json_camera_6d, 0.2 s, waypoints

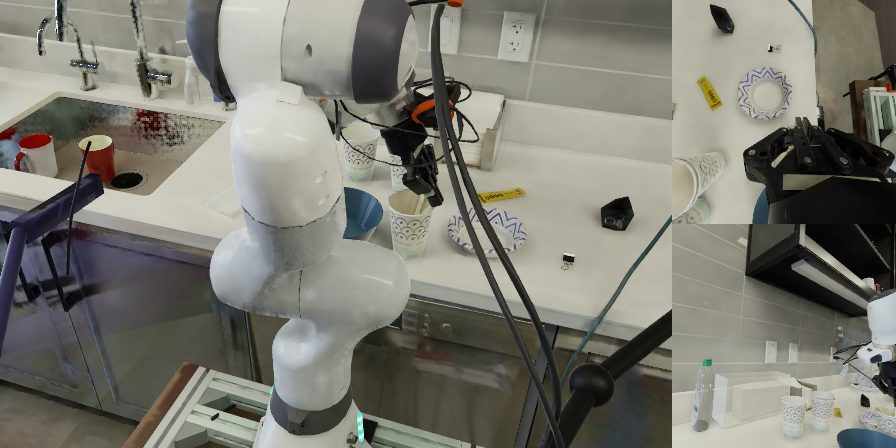R 180 -47 1181, 46 80 39, -32 56 -76, 9. Camera 790, -1 -81 -58
{"arm": {"position": [0.180, -0.047, 1.181], "rotation": [0.831, -0.222, -0.511, -0.320, 0.559, -0.765], "gripper": 0.009}}

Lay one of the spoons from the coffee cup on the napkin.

{"arm": {"position": [0.180, -0.055, 1.176], "rotation": [0.832, -0.225, -0.507, -0.319, 0.554, -0.769], "gripper": 0.000}}
